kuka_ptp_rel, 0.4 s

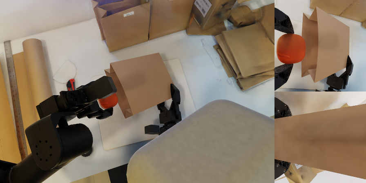R joints 23 -10 36 -97 42 26 -48, 356 -142 76, 97 -23 -8, -6 -55 83, 69. L joints -26 47 -44 -147 -35 79 -87, 342 113 232, 18 -41 -89, -98 -12 -14, 70. Camera 155 58 909, 26 -8 -96, -30 -95 0

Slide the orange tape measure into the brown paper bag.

R: GRIP(27.2)
L: PTP_REL {A1 -1.84, A2 -2.67, A3 -3.84, A4 2.26, A5 -1.37, A6 0.86, A7 1.24}
L: GRIP(28.7)
